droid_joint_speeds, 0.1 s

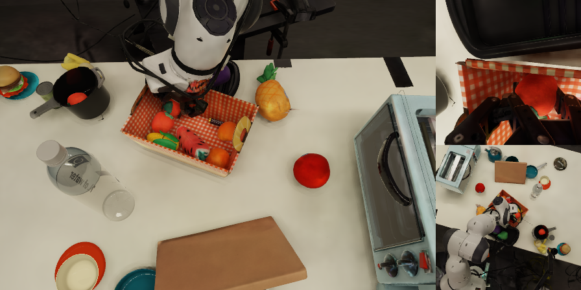R joints -15 30 -19 -129 -24 152 37, 389 -327 39, -26 -27 -93, 66 66 -37, 42. Camera 806 -366 631, -42 16 -89, 38 92 -2

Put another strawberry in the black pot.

[-0.09, -0.47, 0.07, -0.01, 0.27, -0.42, -0.14, 0.98]
